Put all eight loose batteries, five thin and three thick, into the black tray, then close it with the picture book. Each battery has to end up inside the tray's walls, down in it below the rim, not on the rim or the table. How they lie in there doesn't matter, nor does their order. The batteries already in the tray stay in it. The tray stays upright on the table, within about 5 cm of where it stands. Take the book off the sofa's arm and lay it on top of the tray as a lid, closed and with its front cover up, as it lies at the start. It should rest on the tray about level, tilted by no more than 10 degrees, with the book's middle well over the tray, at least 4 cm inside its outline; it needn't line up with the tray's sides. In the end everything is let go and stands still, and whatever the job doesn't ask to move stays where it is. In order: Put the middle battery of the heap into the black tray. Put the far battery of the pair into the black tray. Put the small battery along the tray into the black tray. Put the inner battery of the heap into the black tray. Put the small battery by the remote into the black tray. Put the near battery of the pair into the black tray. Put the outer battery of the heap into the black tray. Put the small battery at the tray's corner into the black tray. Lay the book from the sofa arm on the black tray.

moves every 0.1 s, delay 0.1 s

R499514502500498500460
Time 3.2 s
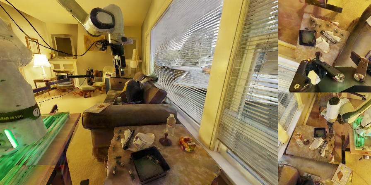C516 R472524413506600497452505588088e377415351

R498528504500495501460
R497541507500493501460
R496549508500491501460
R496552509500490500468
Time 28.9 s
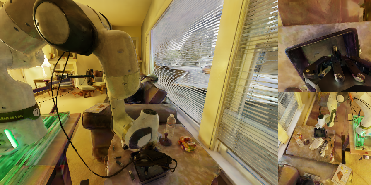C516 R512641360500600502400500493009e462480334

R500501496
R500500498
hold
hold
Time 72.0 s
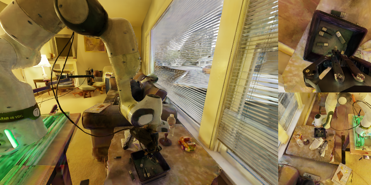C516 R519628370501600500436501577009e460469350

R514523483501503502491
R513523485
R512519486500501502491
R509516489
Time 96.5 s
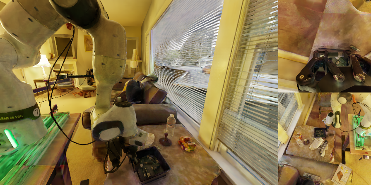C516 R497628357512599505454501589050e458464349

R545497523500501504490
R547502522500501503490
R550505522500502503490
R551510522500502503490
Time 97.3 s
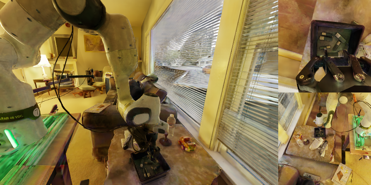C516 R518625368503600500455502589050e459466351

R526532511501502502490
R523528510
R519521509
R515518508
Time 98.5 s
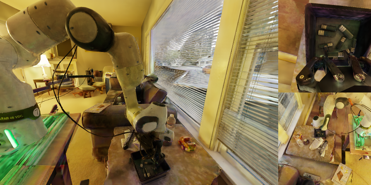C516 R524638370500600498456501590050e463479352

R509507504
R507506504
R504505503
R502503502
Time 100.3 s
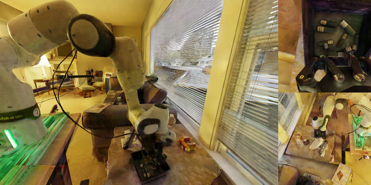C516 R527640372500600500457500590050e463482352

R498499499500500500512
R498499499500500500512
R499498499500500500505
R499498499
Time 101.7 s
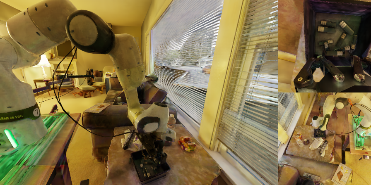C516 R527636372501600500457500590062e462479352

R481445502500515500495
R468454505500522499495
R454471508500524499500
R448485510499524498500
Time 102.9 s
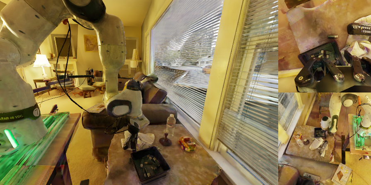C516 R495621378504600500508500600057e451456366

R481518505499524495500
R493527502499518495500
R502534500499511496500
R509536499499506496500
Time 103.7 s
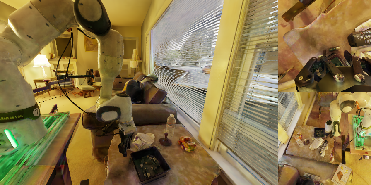C516 R485631379505600498529501596057e453463374

R516520503500502497500
R515520503500502497500
R514520502500502497500
R514521502500502497500
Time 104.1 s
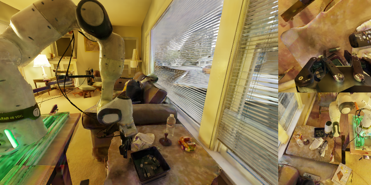C516 R486633379505600497529501596057e454466375

R514519502500502496500
R514517502500502496500
R513514502500502497500
R513512502500502497500
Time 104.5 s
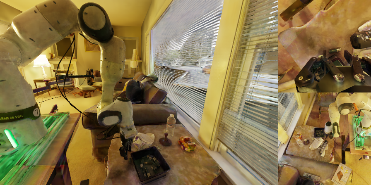C516 R486636379506600497529501596057e455469375

R513510502500502497500
R512509502500502497500
R510509501500502497500
R506507501
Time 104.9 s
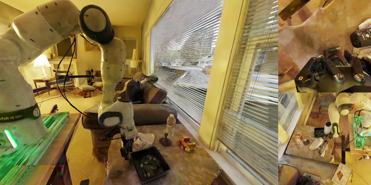C516 R488637379507600498530500595057e455471375

R503505501
R501501501
hold
R500497501
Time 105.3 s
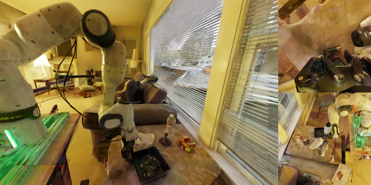C516 R490639379509600498531500595057e456473376

R499497500
R499497499
R499497499
R499497499
R499497500
R499497500
R499497500
R498503500
R498507500500499501500
R497511500
R497512500
R498515500
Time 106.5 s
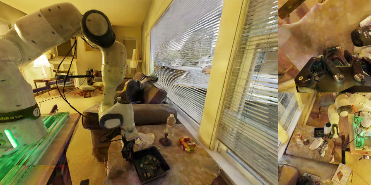C516 R490639380509600497531500595057e456473377

R499517500
R501519501
R502520501
R503518502
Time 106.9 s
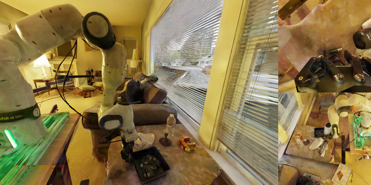C516 R489641379508600497530501595057e456475377

R503515502
R503512502
R502510502
R502509502
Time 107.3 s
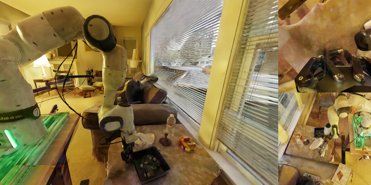C516 R489643379508600497530501595057e457477377

R501508502
R501507501
R500504501
hold
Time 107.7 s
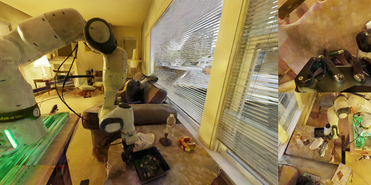C516 R489645379508600497530501595057e457479377

hold
R500498501
R500498500
R500498500
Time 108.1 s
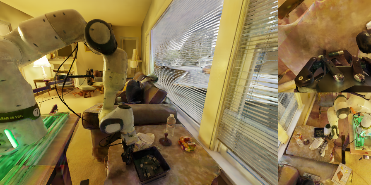C516 R490646380508600497530500595057e457480377

R500498500
R500498500
R500498500
R500498500
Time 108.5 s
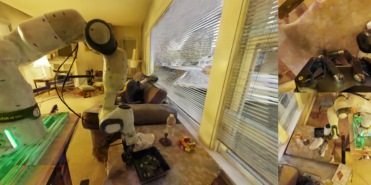C516 R490646379508600497530500595057e458480377

R500498500
R500498500500500500460
R500498500500500500460
R499498500500500500460
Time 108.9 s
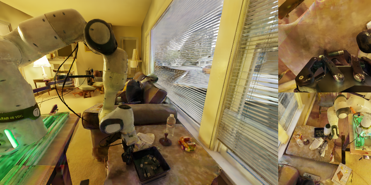C516 R490646379508600497530500595049e458480377

R499498500500500500460
R499499500500500500460
R498499500500500500460
R498499500
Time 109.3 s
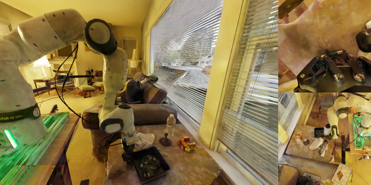C516 R490646380508600498530500595044e457479377

R498499500
R498499499
R498499499
R493489497
R488479494
R481461496499498501490
R477445498499497501490
R491437496499490502490
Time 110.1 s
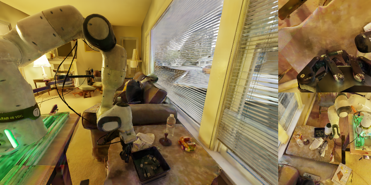C516 R487641379508600498529500596044e456474376

R505434492499483503490
R522452485499482504490
R534470476498483504490
R541487473498485504490
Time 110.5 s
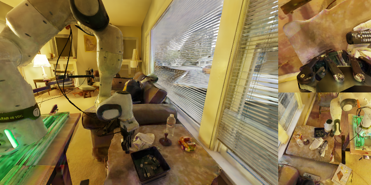C516 R489625378508600500514499599044e452459371

R531499481499490504490
R534505486499490504490
R538507488499489504490
R545507487499487503490
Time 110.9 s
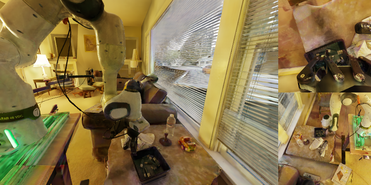C516 R498621371506600500502500600044e453456361

R537509489499490503490
R537517488499489503490
R538525488499486504490
R540529489499485504490
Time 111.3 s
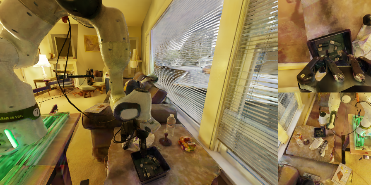C516 R508620367504600500490501600044e455458354

R534537491500487504490
R525540494500489503490
R516541498500491503490
R511538501499493503490
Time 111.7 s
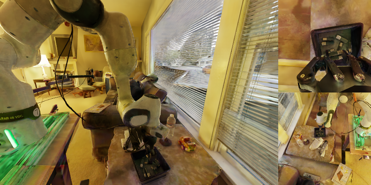C516 R516626363502600500477500597044e458465349

R509531502499495502490
R509526502499497502490
R508522501
R507521500
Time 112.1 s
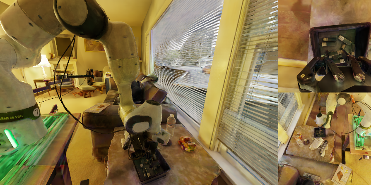C516 R517632364501600501472499596044e461471349

R505521500
R504521500
R504522500
R505519500
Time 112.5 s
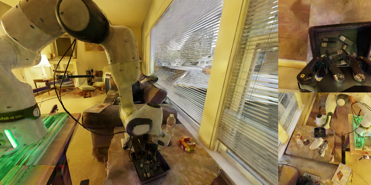C516 R517635364501600501472499596044e461474349

R505516500
R505513500
R505512499
R504511499
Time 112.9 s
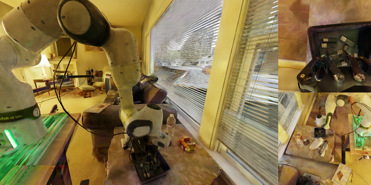C516 R518637364500600501472499596044e462475349

R504511499
R503510500
R502508500
R501504500
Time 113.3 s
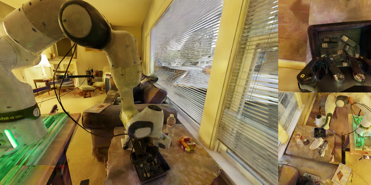C516 R518639363500600500472500596044e462477349

hold
hold
R500498501
R499498501
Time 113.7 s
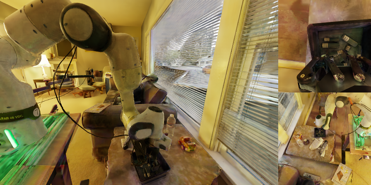C516 R519640363500600500472500596044e463479349

R499498500
R499498499
R499498499
R499498499
R499498499
R499498499
R499498499500501500514
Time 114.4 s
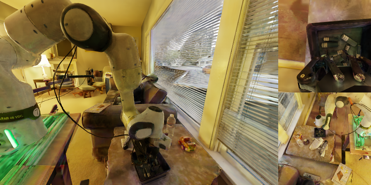C516 R519640364500600500471500596044e463479349

R499498499500501500512
R499498499500501500512
R499498499500500500505
R499498499
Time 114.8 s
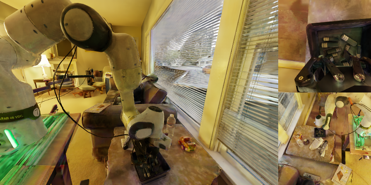C516 R519640364500600500472500596056e463479349

R498498499
R498499499
R498499499
R498499500
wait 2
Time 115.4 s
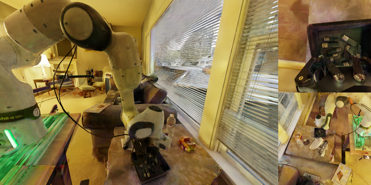C516 R519640364499600500472500596056e463478349

R500490500
R500481500
R500464501500500500475
R498451501500500500475
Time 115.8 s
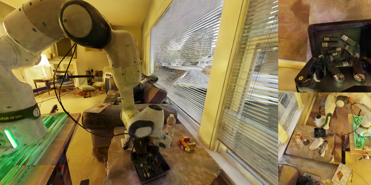C516 R519637363500600500472500596054e462475349

R492441505500500500479
R486437509501500501488
R481440511
R480445512
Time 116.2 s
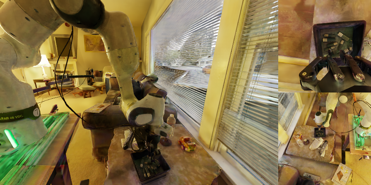C516 R519622364501600499471501596031e457463349

R484463508
R489479505
R494492503
R498499503
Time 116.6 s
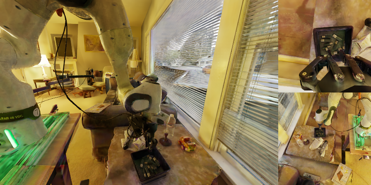C516 R514610366500600498471502596031e452452349

R501501503
R503501503
R504501503
R503501502
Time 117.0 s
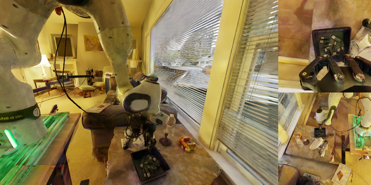C516 R513610366499600500472500596031e451452348

R503501501
R504502500
R504502500
R504502500
R503502500
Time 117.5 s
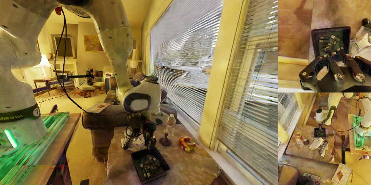C516 R514610367499600500472500596031e451452348

R502502500
R501503500
R500503500
R500502500
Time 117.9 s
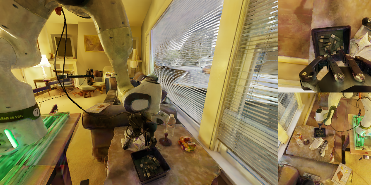C516 R514610367500600500472500596031e451452348

hold
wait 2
R499500500e499499502
R495501501500500501500e499499503
R490503503500500503500e499499505
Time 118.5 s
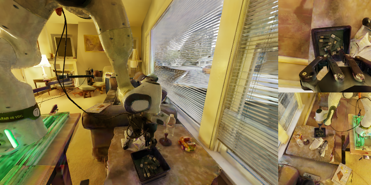C516 R514611367499600501472499596031e452452348

R483505506500499505500e499499507
R477507510501499507500e499499509
R470508513502499508500e499499510
R463509516503498510500e499499511
